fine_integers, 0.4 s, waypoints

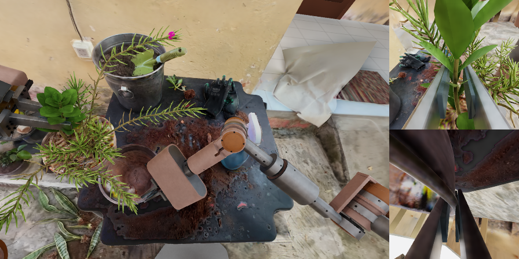R 365 175 102, -18 67 -73, -79 -54 -30, 5. L 455 286 346, -7 -93 -35, -100 7 1, 15. Camera 269 117 605, 51 -17 -84, -12 -99 12
36548,17522,10179,-22579,10328,6275,517,45533,28650,34619,14092,-15013,9698,1463

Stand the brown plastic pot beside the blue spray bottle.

36300,14797,11749,-22600,10349,6274,0,45519,28619,34616,14051,-14975,9793,1376
